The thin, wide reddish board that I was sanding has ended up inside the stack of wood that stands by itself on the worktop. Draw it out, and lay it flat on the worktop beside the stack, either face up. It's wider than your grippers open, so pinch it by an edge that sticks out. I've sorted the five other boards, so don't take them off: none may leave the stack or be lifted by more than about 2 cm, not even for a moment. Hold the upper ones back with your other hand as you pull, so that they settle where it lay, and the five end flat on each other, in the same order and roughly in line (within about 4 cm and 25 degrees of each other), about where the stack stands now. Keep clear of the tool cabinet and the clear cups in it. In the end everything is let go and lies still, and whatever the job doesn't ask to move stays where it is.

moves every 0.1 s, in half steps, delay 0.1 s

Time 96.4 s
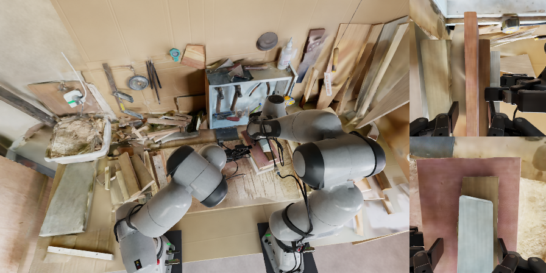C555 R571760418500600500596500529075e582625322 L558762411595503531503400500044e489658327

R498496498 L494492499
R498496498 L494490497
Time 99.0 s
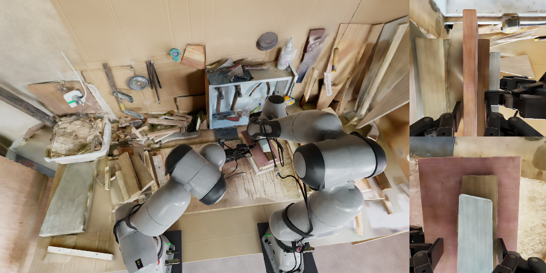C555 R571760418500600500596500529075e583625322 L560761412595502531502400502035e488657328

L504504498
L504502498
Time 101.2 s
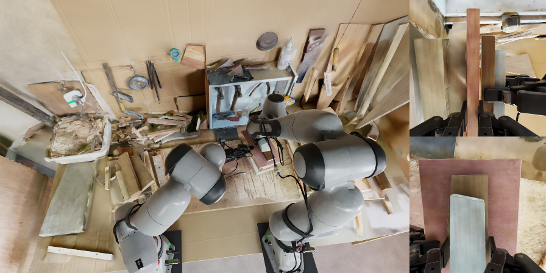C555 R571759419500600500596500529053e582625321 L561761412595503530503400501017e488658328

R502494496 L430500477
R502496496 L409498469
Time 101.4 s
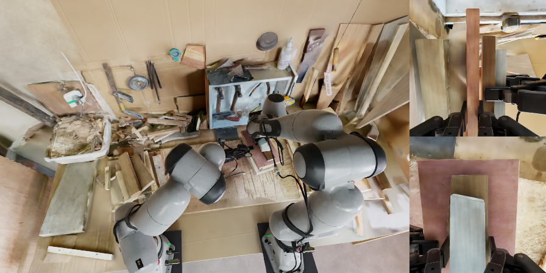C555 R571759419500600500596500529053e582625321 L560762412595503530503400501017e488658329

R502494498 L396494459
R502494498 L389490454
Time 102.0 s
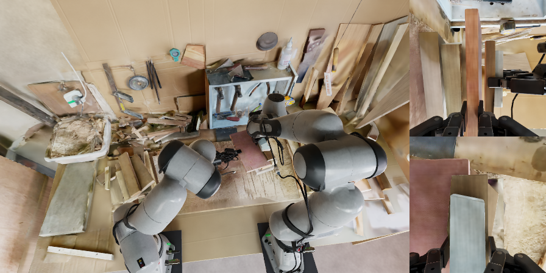C555 R571758419500600500596500529053e583624321 L540763406596503529503400500017e482654331

R502502498 L403486440492498515490
R502504498 L406492442491498521490
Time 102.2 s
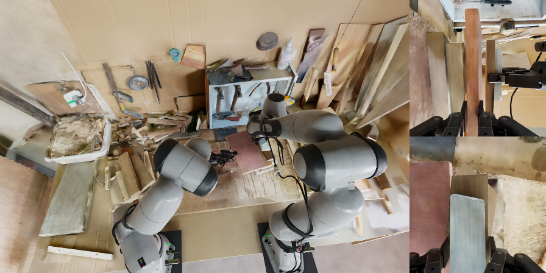C555 R571758419500600500596500529053e583624321 L536762404596505529505400501017e479651331

R502510498 L418506448489496527490
R502514498 L430516449488496531490
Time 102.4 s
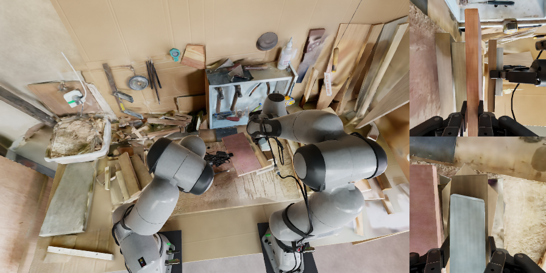C555 R571758419500600500596500529053e583624321 L530764401595511529511401503017e476648330

R502522498 L453512456491498525490
R502530498 L470510462493500521490
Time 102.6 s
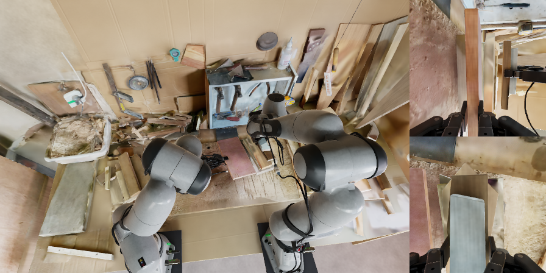C555 R571758418500600499596500529053e583624321 L524769399593522529521402506017e474645329

R502536500 L483512472494500519490
R502540504 L489516478494498517490
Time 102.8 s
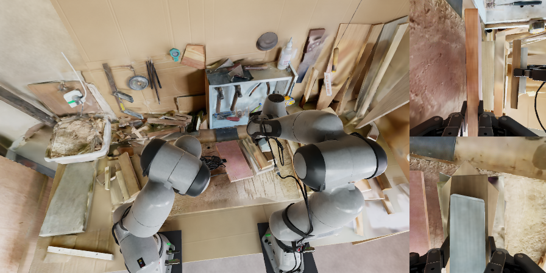C555 R571759417500600499596501529053e583624321 L522772397591529529528404508017e474644327

R501538508 L494508483494498513490
R501536510 L497500488495498507490
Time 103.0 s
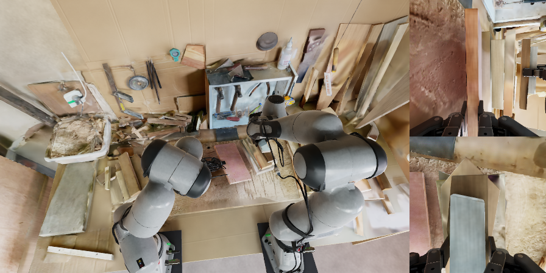C555 R571760417500600499596501529053e583624321 L521776395589535528534406509017e475644326

R501532512 L499488492
R501526512 L499488494
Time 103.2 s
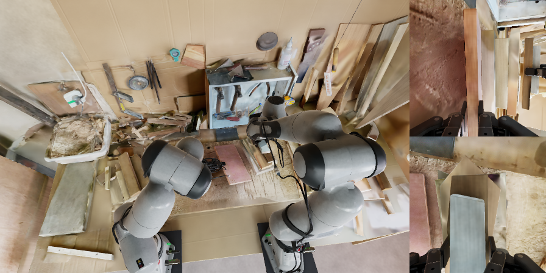C555 R571761417500600499596501529053e582625322 L521777395589536528535407510017e475644326

R501524512 L499488494
R501522512 L499488494
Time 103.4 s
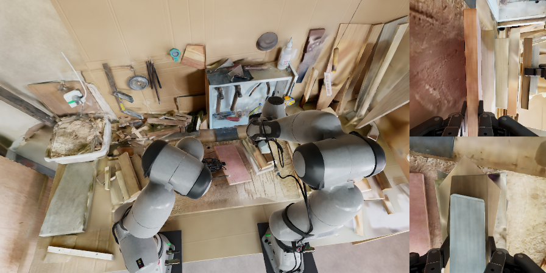C555 R571761417500600499596501529053e582625322 L521777395589536528535407510017e475644326

R501522512 L499488494
R501520510 L499488494
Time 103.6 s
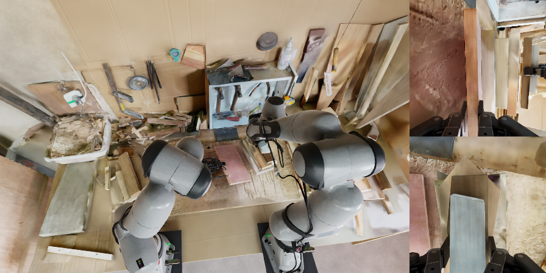C555 R571762417500600499596500529053e582625323 L521777395589536528535407510017e475644326

R501516506 L499488494
R500508504 L497490494
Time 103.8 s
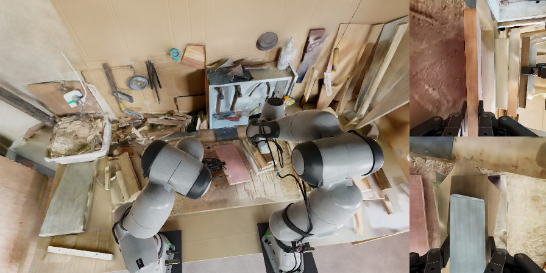C555 R571764418500600500596500529053e582625324 L521776395588537528536407510017e474643325

L497490494
L497492494
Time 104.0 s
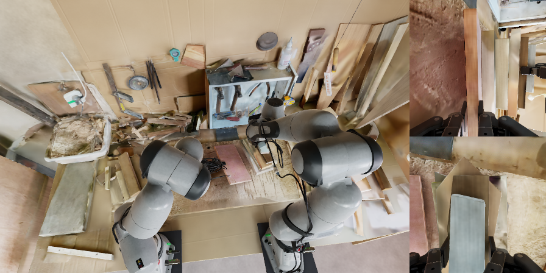C555 R571764418500600500596500529052e582625324 L521776395588538529537408510017e474642325

L499492494
L500492496
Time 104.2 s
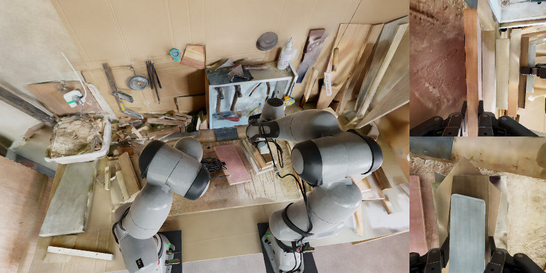C555 R571764418500600500596500529052e582625324 L520776395588538529537408511017e473642324

L502494498
L502494502
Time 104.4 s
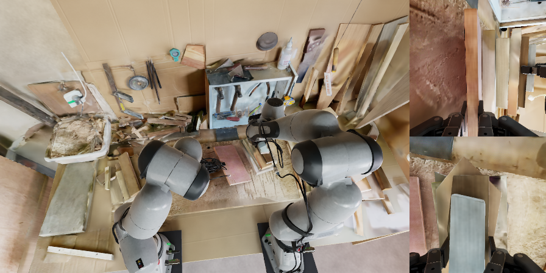C555 R571764418500600500596500529052e582625324 L520776394588538529537408511017e473642324

L502494502
L502494502
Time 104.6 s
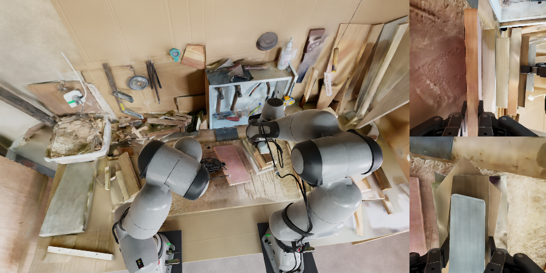C555 R571764418500600500596500529052e582625324 L520776394588538529537408512017e473642324

L504494502
L504494502
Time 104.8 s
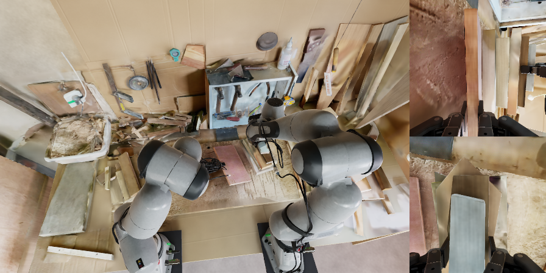C555 R571764418500600500596500529052e582625324 L520776394588538529536408512017e473642325

L504494502
L502496502
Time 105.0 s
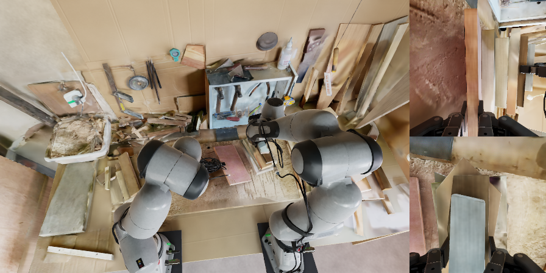C555 R571764418500600500596500529052e582626325 L520775394588538529536407512017e473642325

hold
hold
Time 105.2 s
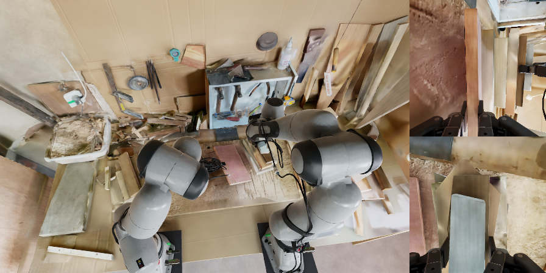C555 R571764418500600500596500529052e582626325 L521775394588537529535407512017e473642325

hold
hold
R500498500500500500538 L500512502497500512534
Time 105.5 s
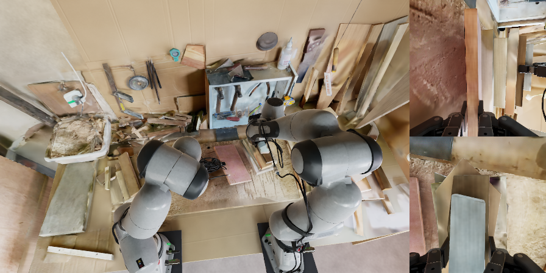C555 R571764418500600500596500529052e582626325 L521775394588537529535407511017e472642325

R500498500500500500538 L500522502493500523534
R500492500500500500538 L500530502489500537534
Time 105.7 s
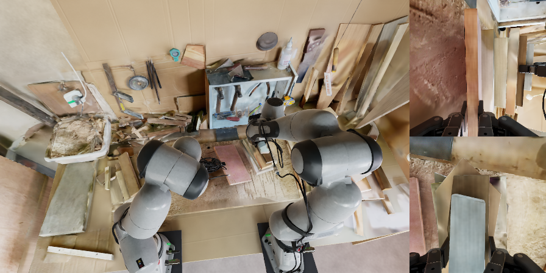C555 R571764418500600500596500529056e582626325 L520775394588539528537408512022e472641324

R500486500500500500531 L504532502486500545523
R500470496500500500517 L500528500484500546510
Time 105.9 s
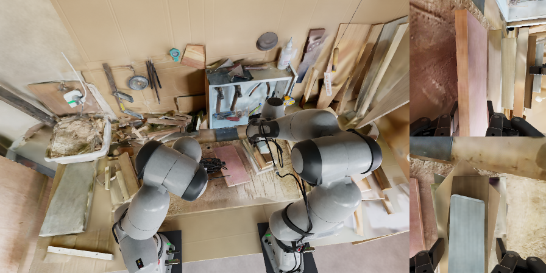C555 R571764419500600500596500529079e582626325 L519778394584547527544412514046e472640323

R501458494 L492526499486500549500
R501436488 L472520495489500543500
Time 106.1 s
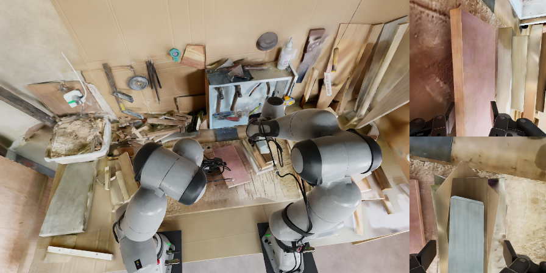C555 R571763419500600500596500529090e582626325 L520779393579557524554418518050e471638320

R502414482 L457514493489500537500
R506388470 L439506489492498529500
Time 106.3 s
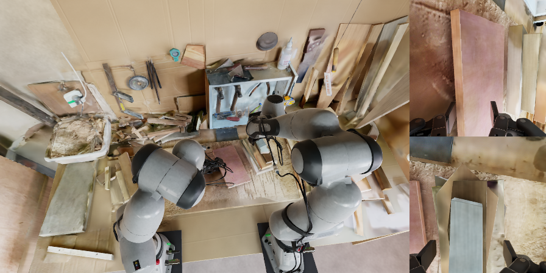C555 R571761420500600499596501529090e582625324 L518780392573565522562424520050e470637317

R507370463 L425498485495498524500
R510364455 L420474476496498520500
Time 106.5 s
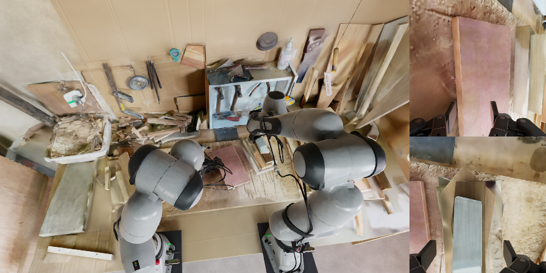C555 R572755419500600498596501528090e583624320 L514780393568570521567429521050e468635316

R510364451 L419450468494498519500
R510380451 L433416468496496514500
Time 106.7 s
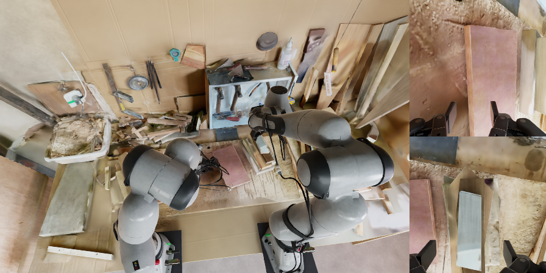C555 R572746418500600498596501528090e583623314 L508779392565574520571432521050e464633315

R510394453 L449388470497496506500
R509420459 L467384472
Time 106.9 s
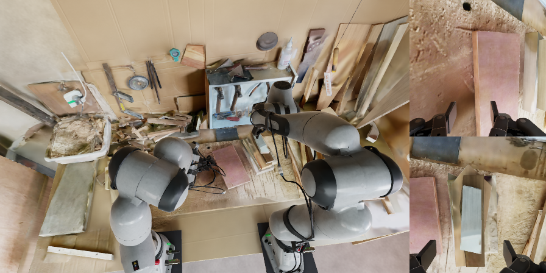C555 R572737416500600499596501528090e584622307 L503773391561577519574436522050e456629312

R508442465 L477392473
R507464473 L487430476
